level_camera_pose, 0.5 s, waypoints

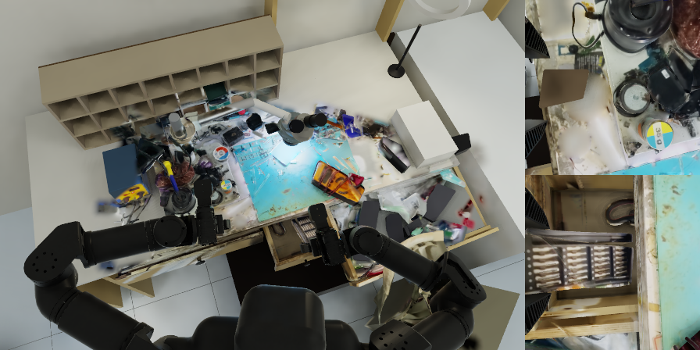R 196 1227 296, -7 96 26, 96 0 27, 65. L -139 1127 324, -3 97 25, 99 0 13, 64. Camera 1222, 1 91 41, 100 -2 0
R549807324493596526596500527065 L465782331497597525599500513064

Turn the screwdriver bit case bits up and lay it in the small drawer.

R544819338489591541597500525024 L464788334496597525599500516064
